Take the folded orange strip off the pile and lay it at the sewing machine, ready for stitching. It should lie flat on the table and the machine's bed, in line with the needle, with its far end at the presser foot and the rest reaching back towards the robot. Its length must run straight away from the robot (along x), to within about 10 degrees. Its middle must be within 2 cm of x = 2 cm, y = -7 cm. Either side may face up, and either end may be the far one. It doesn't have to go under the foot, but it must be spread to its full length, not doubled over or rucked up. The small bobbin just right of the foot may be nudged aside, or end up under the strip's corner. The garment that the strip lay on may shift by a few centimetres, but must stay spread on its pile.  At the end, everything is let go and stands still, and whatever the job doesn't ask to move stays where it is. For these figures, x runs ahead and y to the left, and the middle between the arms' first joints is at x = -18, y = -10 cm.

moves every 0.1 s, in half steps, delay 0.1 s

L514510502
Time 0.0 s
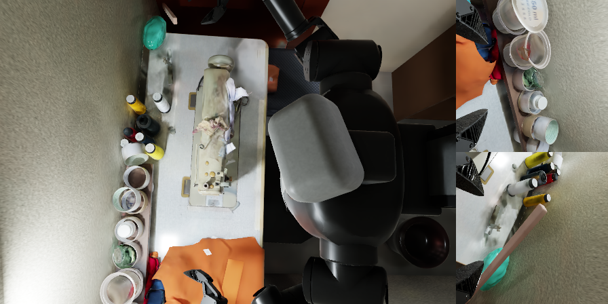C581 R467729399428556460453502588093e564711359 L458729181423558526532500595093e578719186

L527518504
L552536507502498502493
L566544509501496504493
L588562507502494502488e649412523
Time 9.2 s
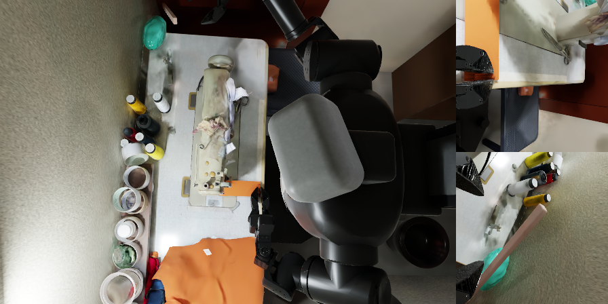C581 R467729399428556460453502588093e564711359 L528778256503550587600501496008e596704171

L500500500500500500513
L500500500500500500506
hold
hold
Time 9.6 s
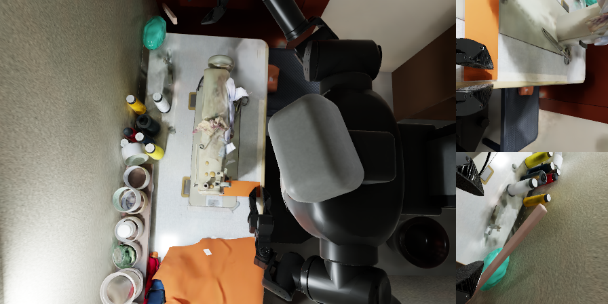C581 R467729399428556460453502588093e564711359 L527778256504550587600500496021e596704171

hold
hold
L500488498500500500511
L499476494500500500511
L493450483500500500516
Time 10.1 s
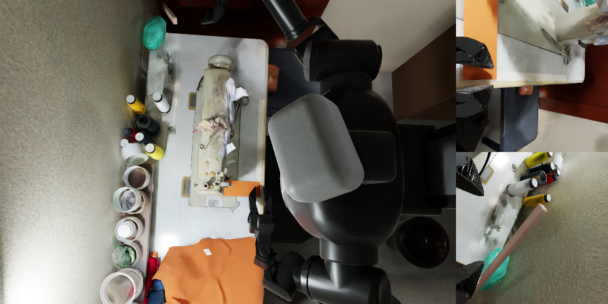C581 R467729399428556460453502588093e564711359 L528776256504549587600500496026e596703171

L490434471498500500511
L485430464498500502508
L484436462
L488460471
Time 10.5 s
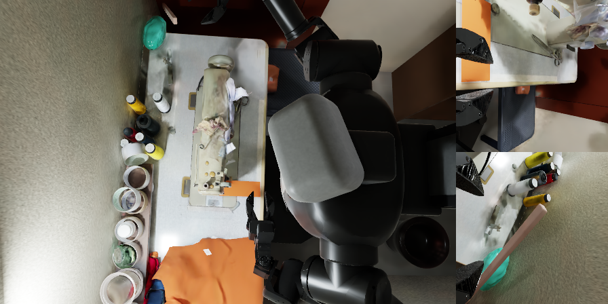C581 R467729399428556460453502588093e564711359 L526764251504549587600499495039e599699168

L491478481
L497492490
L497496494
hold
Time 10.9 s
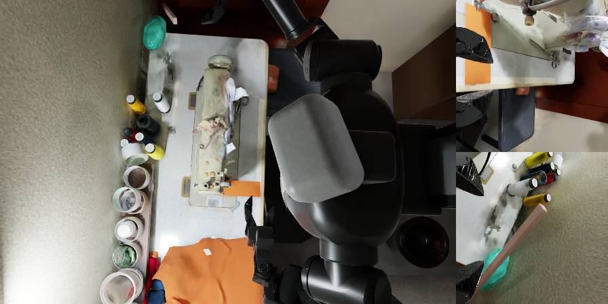C581 R467729399428556460453502588093e564711359 L525760248504550587600500496040e599697166

hold
hold
hold
hold
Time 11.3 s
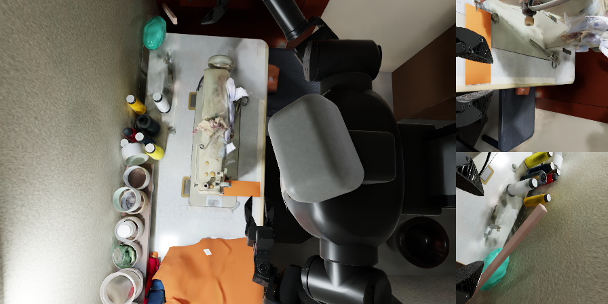C581 R467729399428556460453502588093e564711359 L525760248504550587600500496040e599697166

hold
hold
hold
hold
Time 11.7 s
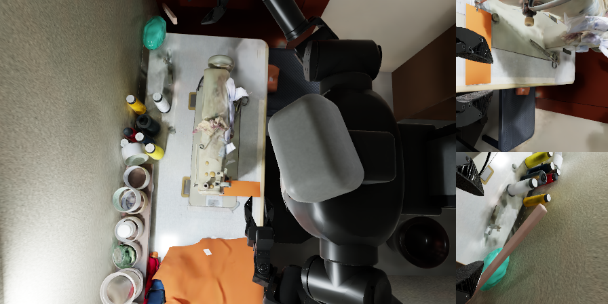C581 R467729399428556460453502588093e564711359 L524760248504550587600500496040e599697166

hold
hold
hold
hold
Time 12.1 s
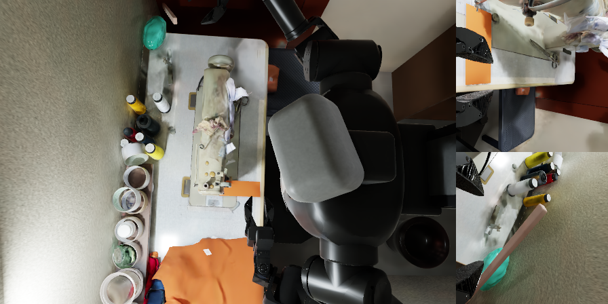C581 R467729399428556460453502588093e564711359 L524760248504550587600500496040e599697166

done
